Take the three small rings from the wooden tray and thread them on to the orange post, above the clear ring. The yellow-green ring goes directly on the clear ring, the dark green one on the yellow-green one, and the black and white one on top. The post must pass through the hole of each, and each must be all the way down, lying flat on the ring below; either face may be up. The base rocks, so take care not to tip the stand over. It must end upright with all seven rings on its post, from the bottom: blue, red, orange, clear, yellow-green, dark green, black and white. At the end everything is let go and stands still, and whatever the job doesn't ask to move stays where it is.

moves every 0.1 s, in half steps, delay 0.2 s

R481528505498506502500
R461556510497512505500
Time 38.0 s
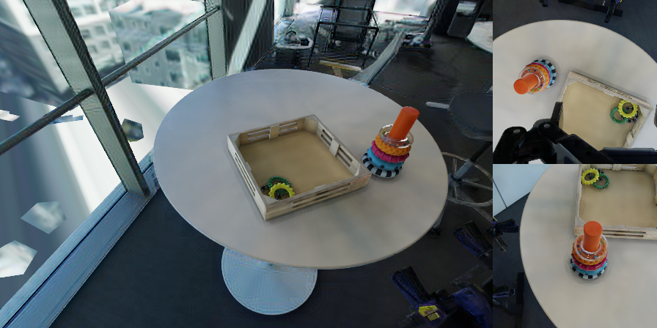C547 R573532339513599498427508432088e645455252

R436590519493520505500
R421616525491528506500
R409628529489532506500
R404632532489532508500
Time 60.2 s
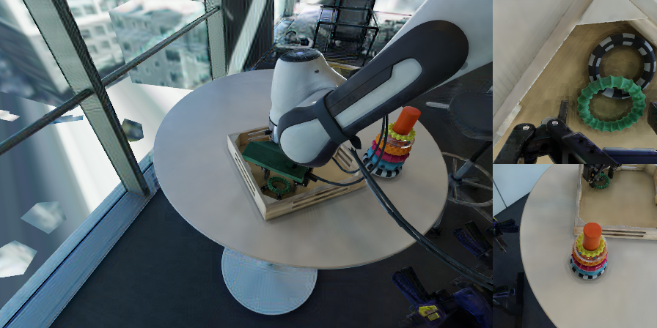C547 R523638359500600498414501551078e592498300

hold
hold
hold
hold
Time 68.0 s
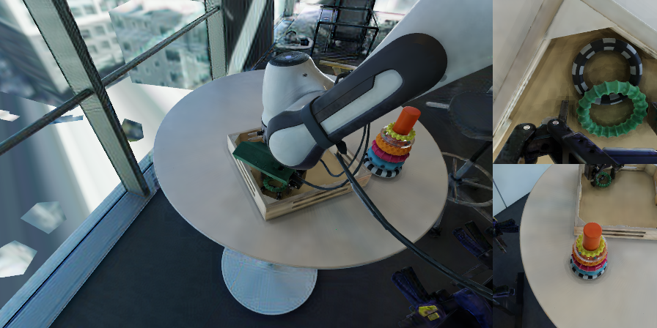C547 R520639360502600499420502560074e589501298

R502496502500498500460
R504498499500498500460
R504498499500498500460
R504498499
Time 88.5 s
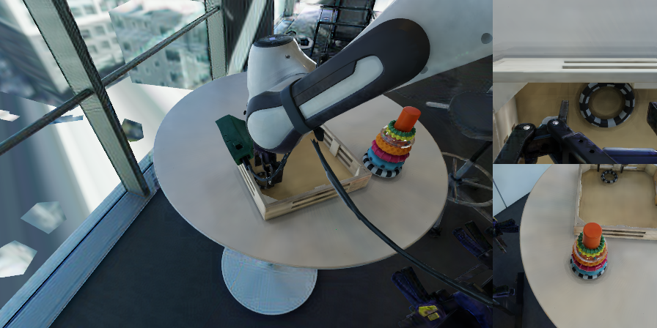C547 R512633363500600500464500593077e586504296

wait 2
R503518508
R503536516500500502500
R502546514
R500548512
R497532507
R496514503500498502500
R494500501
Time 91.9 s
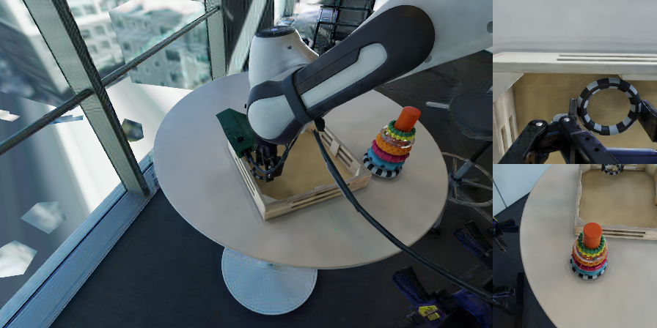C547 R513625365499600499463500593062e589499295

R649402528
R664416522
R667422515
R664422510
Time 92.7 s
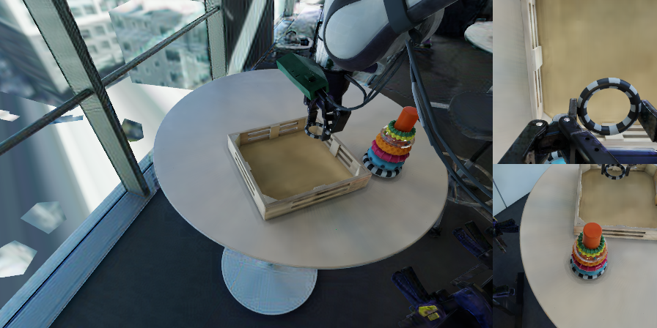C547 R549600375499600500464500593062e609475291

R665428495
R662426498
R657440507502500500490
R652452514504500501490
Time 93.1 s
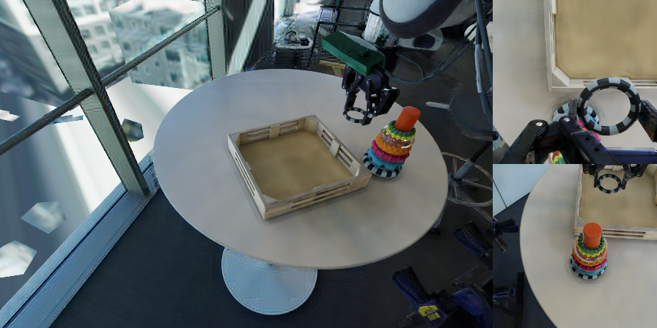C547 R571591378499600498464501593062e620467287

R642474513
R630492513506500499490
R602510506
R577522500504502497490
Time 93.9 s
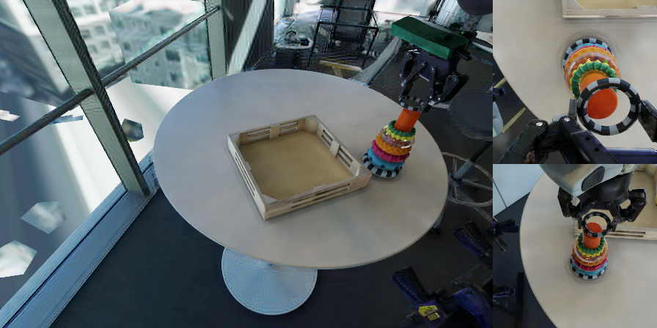C547 R600589382498600499465500594062e631463285

R509496494
R509496494
R509496494
R509496494
R509496494
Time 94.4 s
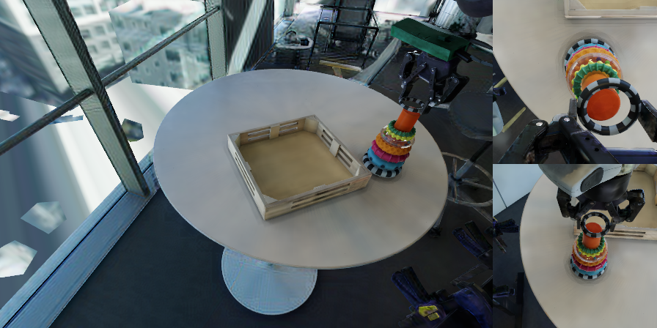C547 R599589382498600499464500593062e631462284

R507494495
R506494497
R504496497
hold
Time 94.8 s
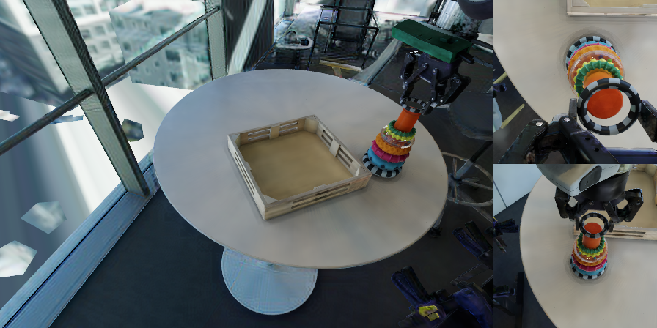C547 R600588381499600500463500593062e631462284

hold
hold
hold
hold
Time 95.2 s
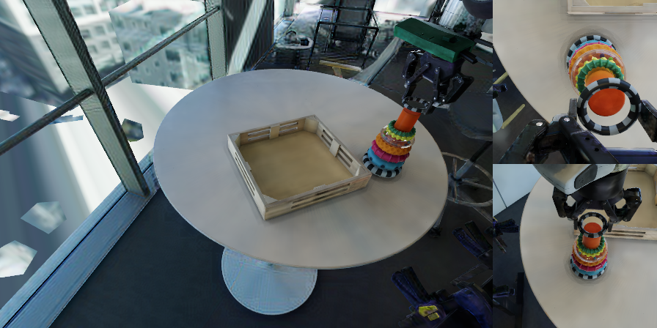C547 R601588381499600500464500593062e632462283

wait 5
R499512506498500502490
R497520509497500505490
R497528509
R495534509
R497536509
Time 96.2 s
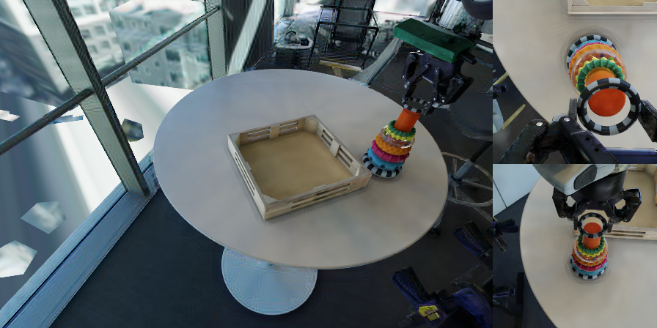C547 R601589381499600500464500593062e631462284

R497536507
R497540505
R496542503
R496548501
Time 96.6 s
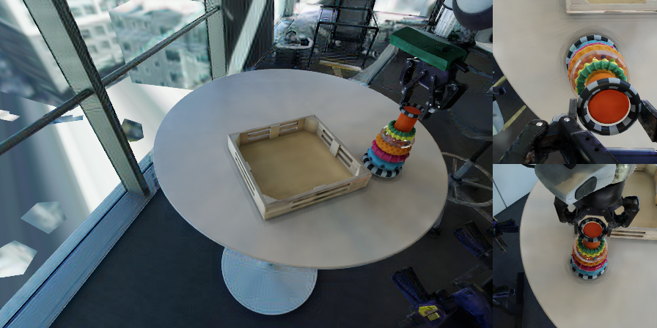C547 R601593381499600500465500594062e629463286

R496554501
R494552501
R494548501
R494530501
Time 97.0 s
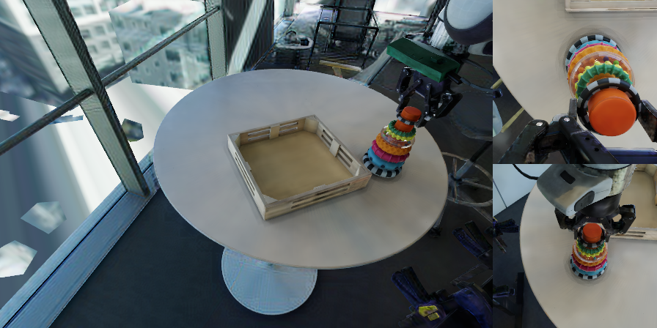C547 R601599381499600500465500594062e627465288

R494514501
R492506501497498505515
R492502501497498505515
R492502501497498505515
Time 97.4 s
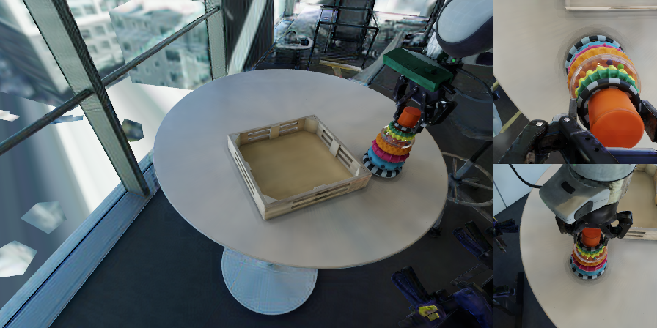C547 R601602381500600500465500594062e626466289

R492502501497498505510
R492502501
R492502501
R492502503
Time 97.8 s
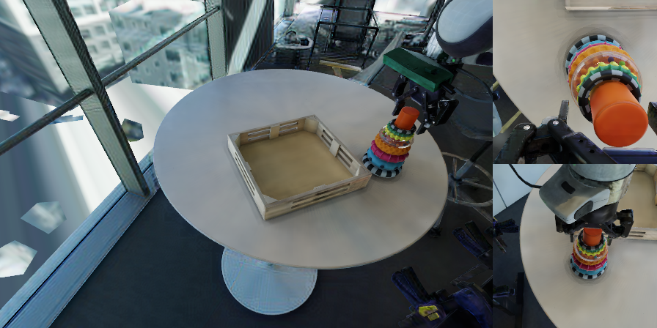C547 R601602381500600499465500594077e626466290

R496502503
R498502502
hold
hold
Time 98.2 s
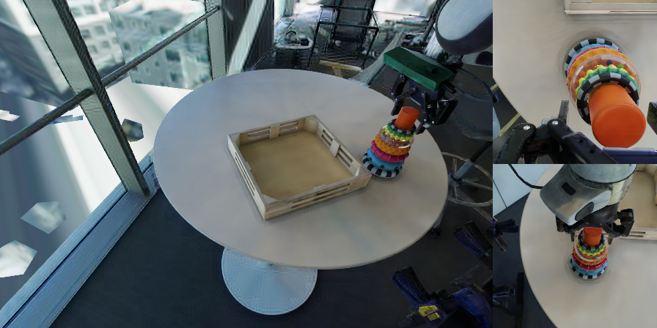C547 R600602381498600499464500593077e626466290

hold
hold
hold
hold
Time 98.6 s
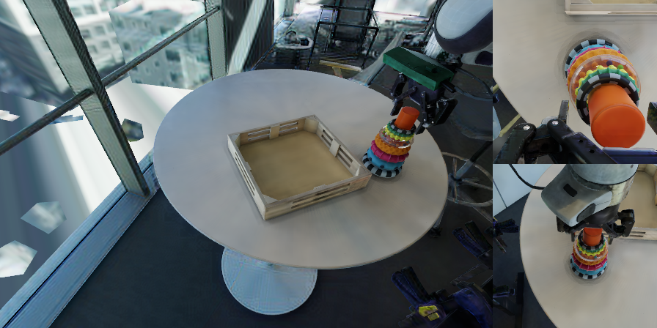C547 R600602381498600498464501593077e626466290

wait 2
R500474500
R502450498
R502420498500502500506
R506394497500502500506
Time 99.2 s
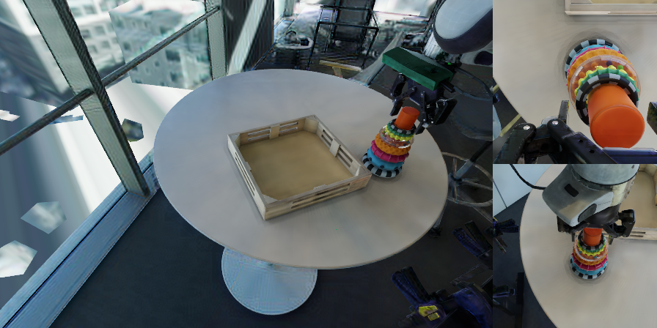C547 R600601381498600498464501593077e627466290

R511384494502502498507
R515384492
R515406490
R514428488503502495500
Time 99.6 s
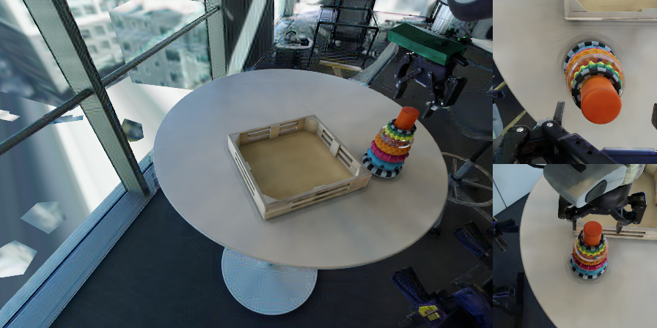C547 R599587382496600497463502593086e631463285

R513462490503502495500
R511488492503502495500
R511500494501504496500
R511502494501504494500
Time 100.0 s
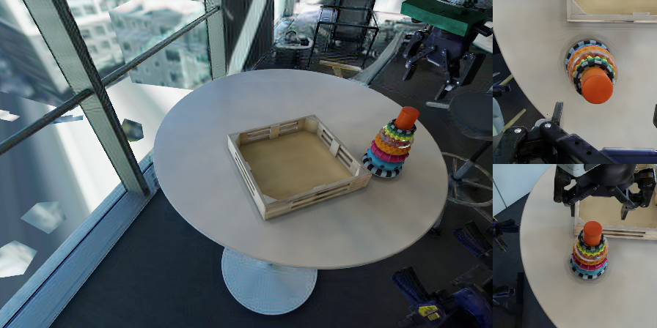C547 R599579382495600498463501593086e634461281

R511502494501504494500
R511502494501504494500
R511502494503504495500
R511502494503502495500
R509502494
R505500495
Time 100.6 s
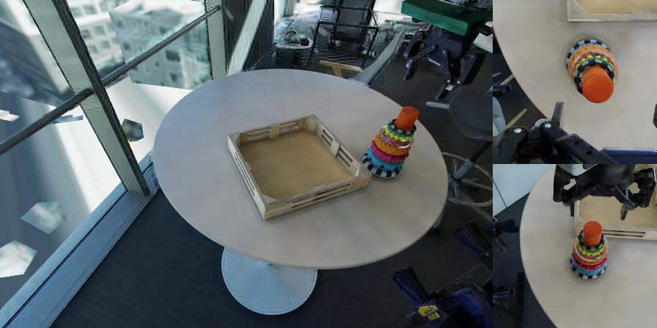C547 R600579382496600497464501593086e634461281

R501500496
hold
R500496498
R500496498
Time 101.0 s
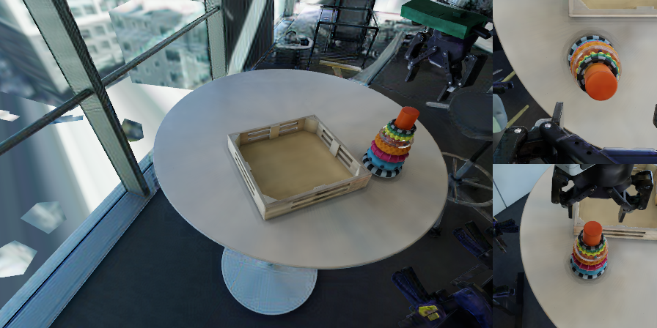C547 R601580381498600498464501593086e634460281

R500496500
hold
hold
hold
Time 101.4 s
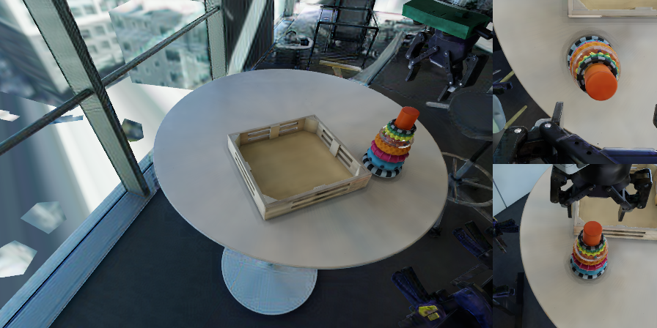C547 R601579381497600499464500593086e635460280

hold
hold
hold
hold
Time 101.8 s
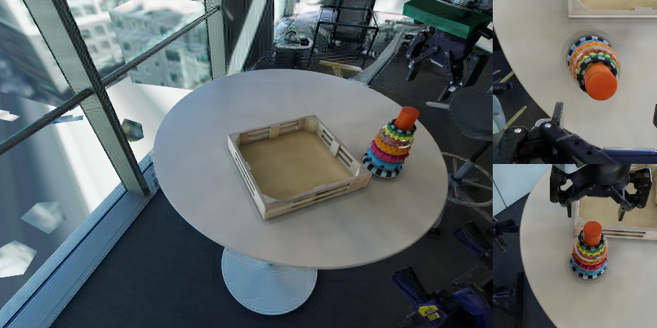C547 R601579381497600499464500593086e635460280

hold
hold
hold
hold
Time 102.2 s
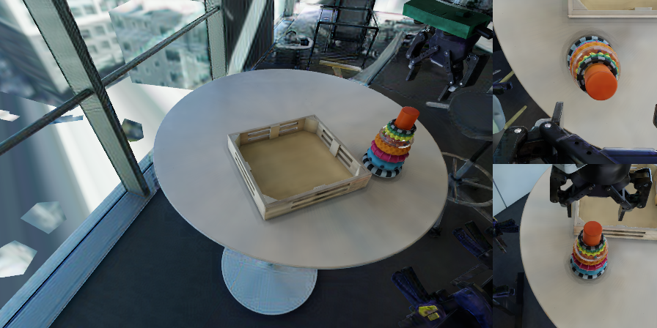C547 R601579381497600499464500593086e635460280

hold
hold
hold
hold
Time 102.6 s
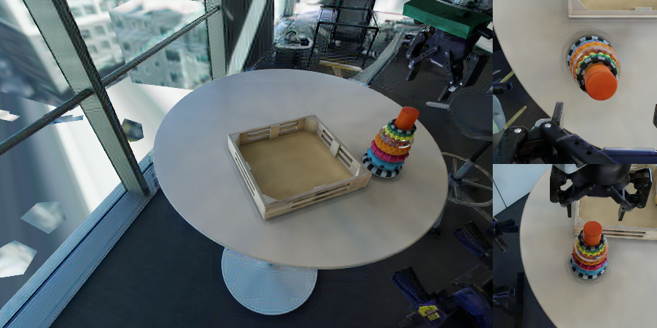C547 R601579381497600499464500593086e635460280

done
